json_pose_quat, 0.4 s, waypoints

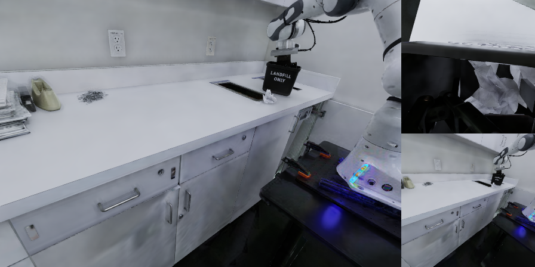R 532 -415 78, -27 -2 -96, 91 34 -26, 75. Camera 28 756 327, 60 -63 -49, -67 -73 10
{"arm": {"position": [0.532, -0.415, 0.078], "rotation": [0.104, -0.569, -0.811, 0.085], "gripper": 0.075}}

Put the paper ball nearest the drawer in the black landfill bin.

{"arm": {"position": [0.536, -0.428, 0.097], "rotation": [0.078, -0.579, -0.805, 0.107]}}
